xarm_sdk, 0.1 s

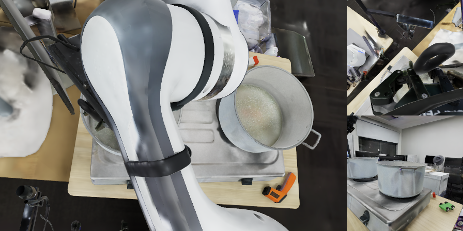R 433 226 472, -33 35 -88, 79 61 -6, 33. Camera 306 200 983, 24 -24 -94, -5 -97 23
arm.set_servo_cartesian([433.0, 225.9, 471.7, -176.4, -28.4, 125.8])
arm.set_gripper_position(322)

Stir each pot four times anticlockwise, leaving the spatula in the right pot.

arm.set_servo_cartesian([430.1, 186.9, 462.4, -174.1, -23.8, 126.9])
arm.set_gripper_position(0)
